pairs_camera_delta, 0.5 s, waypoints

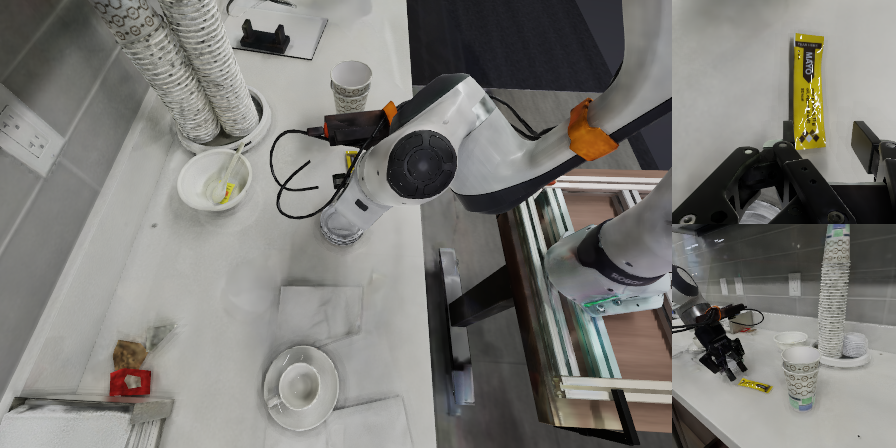R 56 -95 653, -8 -11 99, 99 -14 7, 47. Camera 584, -1 -45 -89

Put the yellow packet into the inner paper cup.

position x=-10 y=-13 z=+6 rotation rx=+1.9 ry=+0.8 rz=+1.5 grip=-1
